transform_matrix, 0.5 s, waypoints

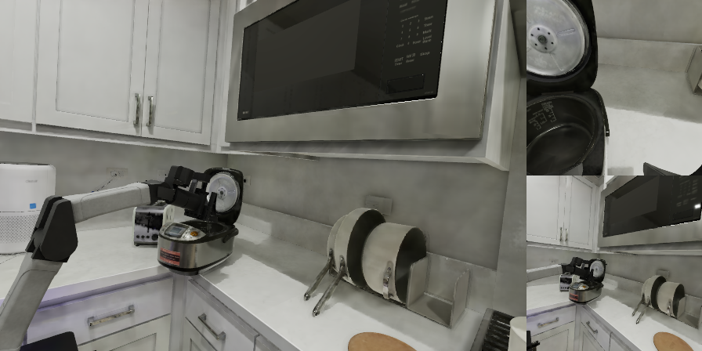R 558 99 227, 93 23 -30, 23 -97 -2, 66. Camera 54 -691 443, 69 72 -4, 72 -69 8
matrix: 0.296 0.235 0.926 0.558 0.054 -0.972 0.229 0.099 0.954 -0.017 -0.300 0.227; gripper: 0.066

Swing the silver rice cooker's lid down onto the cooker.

matrix: 0.214 0.271 0.939 0.675 0.048 -0.963 0.267 0.164 0.976 -0.012 -0.219 0.166
